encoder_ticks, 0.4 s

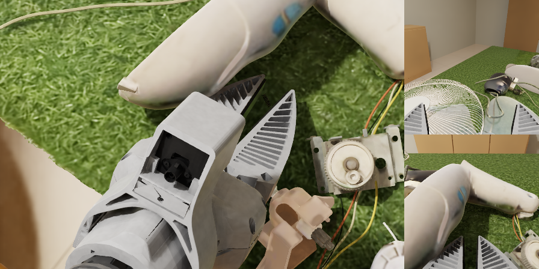R joints 2 -27 -63 -34 38 3 49, 709 -68 17, 42 73 -54, 86 -50 0, 17. L joints 126 -14 -6 -164 3 16 -16, 345 259 194, 94 0 -34, 1 -100 1, 119. Camera 666 -386 796, -1 35 -94, 100 0 -1
2067,1745,1330,1660,2480,2077,2600,17,3481,1885,1983,187,2083,2232,1866,119

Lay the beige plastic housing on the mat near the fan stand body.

2070,1752,1320,1673,2483,2086,2603,17,3481,1885,1983,187,2083,2232,1866,119
